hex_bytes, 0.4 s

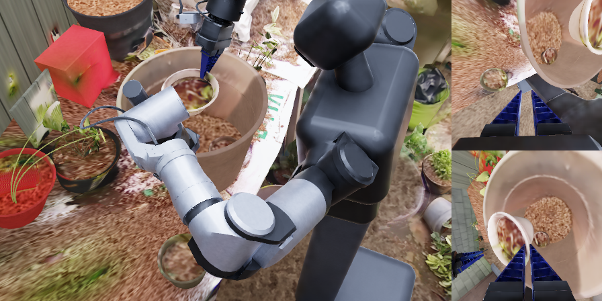R -63 931 940, -38 85 -37, 44 52 73, 11. L -93 939 651, 12 94 32, 59 -32 74, 23. Camera 1269, 0 80 60, 100 1 0

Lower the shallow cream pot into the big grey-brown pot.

7E97C092F81579875AFFF800800800800800800C7E
